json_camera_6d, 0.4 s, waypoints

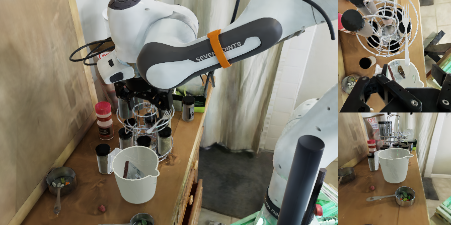R -60 -2 928, 6 64 77, 93 23 -27, 81. Camera 797, 0 -81 -59
{"arm": {"position": [-0.060, -0.002, 0.928], "rotation": [0.352, -0.734, 0.582, 0.934, 0.234, -0.270], "gripper": 0.081}}

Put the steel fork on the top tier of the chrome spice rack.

{"arm": {"position": [-0.060, 0.003, 0.921], "rotation": [0.344, -0.714, 0.610, 0.935, 0.205, -0.288], "gripper": 0.087}}
